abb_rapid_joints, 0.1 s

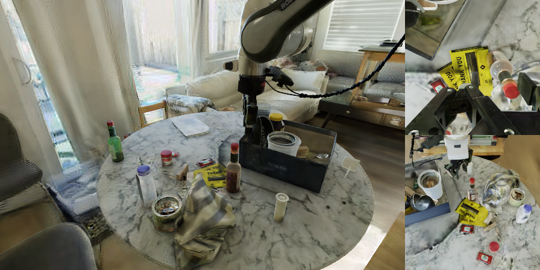R joints -11 2 13 -127 0 130 -47, 534 23 221, 1 0 -100, -74 67 0, 52. Camera 111 525 526, 71 -54 -46, -62 -79 -2
MoveAbsJ [-10.7,2.0,13.1,-126.8,-0.2,129.7,-46.6], vmax, fine, tool0;
g_MoveTo 51.9;

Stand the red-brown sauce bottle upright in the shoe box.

MoveAbsJ [-9.3,2.4,14.2,-126.3,-0.4,129.6,-43.2], vmax, fine, tool0;
g_MoveTo 51.7;
